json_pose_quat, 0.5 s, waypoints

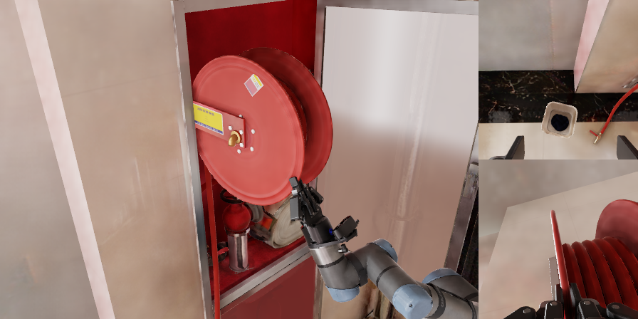R 318 -183 1567, 52 6 85, 23 -97 -8, 11. L 366 344 1039, 45 -1 -89, -2 -100 0, 87. Camera -286 477 2069, 70 -56 -44, -64 -77 -4
{"right": {"position": [0.318, -0.183, 1.567], "rotation": [0.123, -0.270, 0.005, -0.955], "gripper": 0.011}, "left": {"position": [0.366, 0.344, 1.039], "rotation": [0.003, 0.972, -0.009, 0.233], "gripper": 0.087}}

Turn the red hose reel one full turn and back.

{"right": {"position": [0.313, -0.184, 1.563], "rotation": [0.123, -0.271, 0.005, -0.955], "gripper": 0.008}}
